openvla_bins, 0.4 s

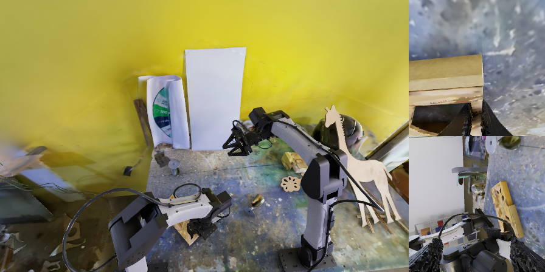R 100 60 702, -87 46 17, 44 56 71, 64. L -17 402 697, -13 77 63, 65 54 -53, 11. Camera 810, -2 -68 -73

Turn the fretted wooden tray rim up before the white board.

128 128 128 128 128 128 175 127 129 128 128 128 128 62
